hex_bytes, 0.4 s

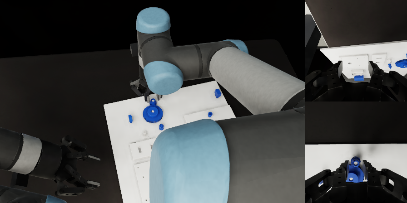R 0 703 505, 0 100 0, 97 0 26, 28. L -145 657 246, 67 74 6, -9 0 100, 51. Camera 755, 0 82 57, 100 0 0

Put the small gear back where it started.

7F87FE833800800800AC780080080080080080064A
